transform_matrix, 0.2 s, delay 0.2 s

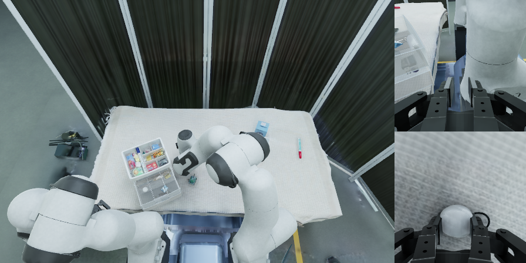R 428 63 21, 0 -1 -100, 35 -94 1, 29. L 77 380 189, -7 -89 -46, -100 8 0, 20. Camera -161 -24 1243, 56 3 -83, 3 -100 -2
right matrix: 0.937 0.348 0.002 0.428 0.348 -0.937 -0.010 0.063 -0.002 0.010 -1.000 0.021; gripper: 0.029
left matrix: -0.036 -0.997 -0.068 0.077 -0.456 0.077 -0.887 0.380 0.889 -0.001 -0.457 0.189; gripper: 0.020

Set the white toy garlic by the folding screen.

right matrix: 0.939 0.343 -0.005 0.428 0.343 -0.939 -0.001 0.063 -0.005 0.000 -1.000 0.023; gripper: 0.000
left matrix: -0.037 -0.997 -0.067 0.077 -0.456 0.076 -0.887 0.380 0.889 -0.002 -0.457 0.189
